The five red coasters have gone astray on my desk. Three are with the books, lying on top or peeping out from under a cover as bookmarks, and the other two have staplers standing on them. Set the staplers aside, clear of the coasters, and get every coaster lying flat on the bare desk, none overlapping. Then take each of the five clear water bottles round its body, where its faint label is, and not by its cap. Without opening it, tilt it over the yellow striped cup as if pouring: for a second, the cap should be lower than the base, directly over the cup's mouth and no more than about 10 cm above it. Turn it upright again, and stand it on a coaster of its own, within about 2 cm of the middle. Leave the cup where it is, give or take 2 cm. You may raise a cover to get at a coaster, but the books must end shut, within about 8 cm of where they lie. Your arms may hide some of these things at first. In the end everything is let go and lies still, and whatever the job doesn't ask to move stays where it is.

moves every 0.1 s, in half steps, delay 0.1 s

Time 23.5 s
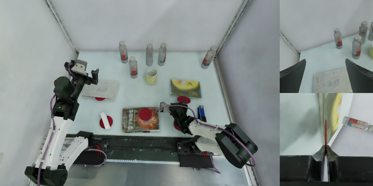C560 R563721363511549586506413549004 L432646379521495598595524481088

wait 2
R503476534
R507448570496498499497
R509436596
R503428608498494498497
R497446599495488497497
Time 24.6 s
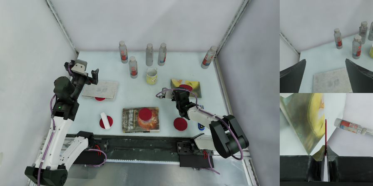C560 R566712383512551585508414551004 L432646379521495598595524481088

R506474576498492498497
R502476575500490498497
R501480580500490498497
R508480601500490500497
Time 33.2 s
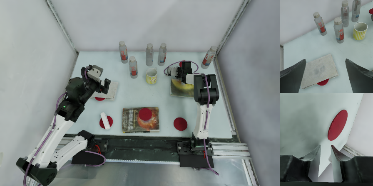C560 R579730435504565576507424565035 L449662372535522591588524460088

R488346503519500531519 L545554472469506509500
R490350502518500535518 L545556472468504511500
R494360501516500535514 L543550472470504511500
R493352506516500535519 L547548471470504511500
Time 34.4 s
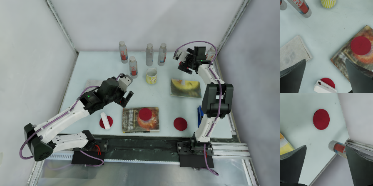C560 R577698427484564575544437564086 L472686361540562567576518437088

R486356501520498528500 L541530473478504511500
R488352501519498531500 L553536470476506511500
R493364504524496524500 L556550467473508516500
R493386508523496513500 L554554466469508517500
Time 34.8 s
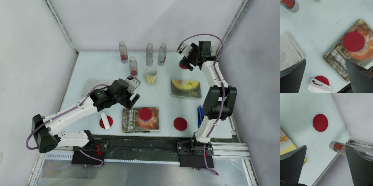C560 R576686425478562575555444562086 L480694357538573557572516432088

R492410510524494507500 L548542467472508514500
R491422516523494503500 L552544466469508517500
R494420520525492501500 L553548462467510519500
R494420522526492498500 L542538466471508517500
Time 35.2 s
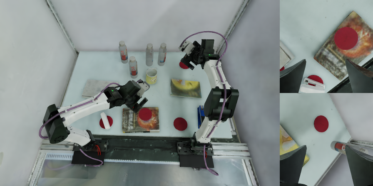C560 R575685424476562575557447563086 L489701354534583545567512427088

R496424521524494499500 L539546465468510521500
R499438516522496497500 L533548462464512524500
R503458514516496497500 L536548466461514529500
R504480509509498496500 L531556465458516534500
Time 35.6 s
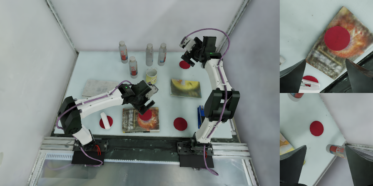C560 R574675426473554580556441559086 L497709352527591530562508422088

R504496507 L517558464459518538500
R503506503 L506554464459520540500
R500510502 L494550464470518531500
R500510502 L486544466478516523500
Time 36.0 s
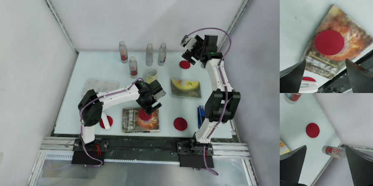C560 R575674426473552581555439558086 L503719350514598513557503418088

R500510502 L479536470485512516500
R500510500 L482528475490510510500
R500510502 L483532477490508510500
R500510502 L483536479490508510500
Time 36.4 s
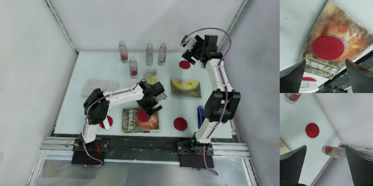C560 R575674426473552581555439557086 L502722349511599509555502416088

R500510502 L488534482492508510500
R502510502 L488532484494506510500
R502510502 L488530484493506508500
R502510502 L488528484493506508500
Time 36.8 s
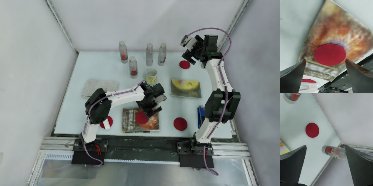C560 R575674427474552581555439557086 L502726348510599508554501416088

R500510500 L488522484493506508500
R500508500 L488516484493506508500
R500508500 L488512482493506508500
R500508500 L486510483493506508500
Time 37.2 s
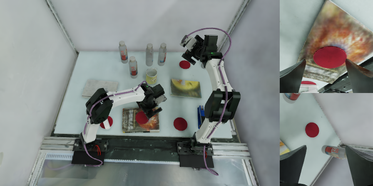C560 R575674427474553581555439557086 L502727349510599508554501416088

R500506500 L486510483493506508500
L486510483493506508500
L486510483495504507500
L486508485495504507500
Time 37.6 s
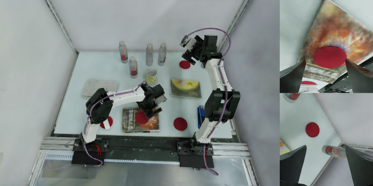C560 R575675427474553581555439558086 L502728348510599507553501415088

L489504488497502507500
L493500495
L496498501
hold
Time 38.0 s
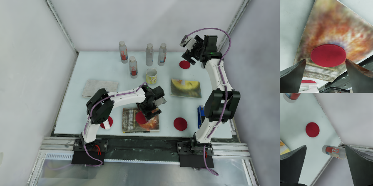C560 R575675427474553581555439558086 L500729346507600505551501414088

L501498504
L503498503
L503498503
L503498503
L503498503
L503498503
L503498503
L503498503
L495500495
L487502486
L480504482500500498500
